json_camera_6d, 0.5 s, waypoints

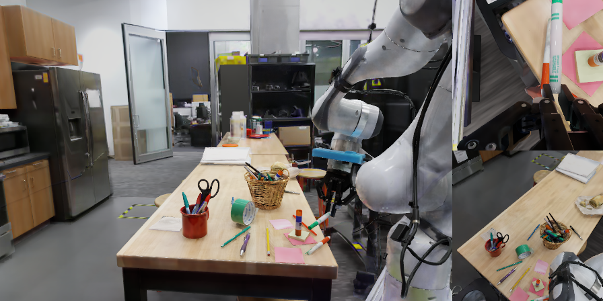R 309 183 855, -27 95 -13, -77 -14 63, 11. Camera 421, -1 -98 -18
{"arm": {"position": [0.309, 0.183, 0.855], "rotation": [-0.580, -0.268, -0.769, -0.767, -0.137, 0.626], "gripper": 0.011}}

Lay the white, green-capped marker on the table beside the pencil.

{"arm": {"position": [0.327, 0.233, 0.823], "rotation": [-0.675, -0.252, -0.693, -0.687, -0.127, 0.715], "gripper": 0.000}}
